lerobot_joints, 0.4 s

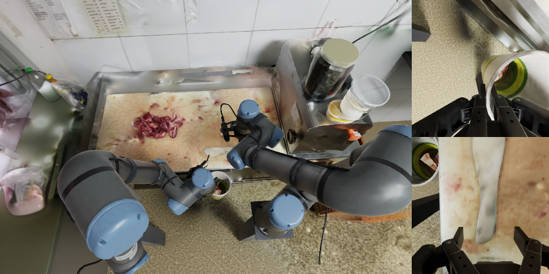R joints -51 -82 -139 -48 90 -57, 344 -223 60, 0 0 -100, 100 9 0, 75. L joints -142 -106 -141 -16 90 -93, 148 -69 -38, 9 -10 -99, 64 -75 13, 8. Camera -125 -44 1058, 46 -2 -89, -5 -100 -1
{"right_j1.pos": -50.9, "right_j2.pos": -82.1, "right_j3.pos": -139.5, "right_j4.pos": -48.5, "right_j5.pos": 90.0, "right_j6.pos": -56.7, "right_grip.pos": 86, "left_j1.pos": -141.8, "left_j2.pos": -105.7, "left_j3.pos": -141.1, "left_j4.pos": -15.9, "left_j5.pos": 90.3, "left_j6.pos": -92.8, "left_grip.pos": 9}

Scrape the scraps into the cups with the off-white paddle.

{"right_j1.pos": -50.9, "right_j2.pos": -82.1, "right_j3.pos": -139.5, "right_j4.pos": -48.5, "right_j5.pos": 90.0, "right_j6.pos": -56.7, "right_grip.pos": 86, "left_j1.pos": -141.6, "left_j2.pos": -101.1, "left_j3.pos": -141.5, "left_j4.pos": -20.1, "left_j5.pos": 90.4, "left_j6.pos": -92.6, "left_grip.pos": 0}
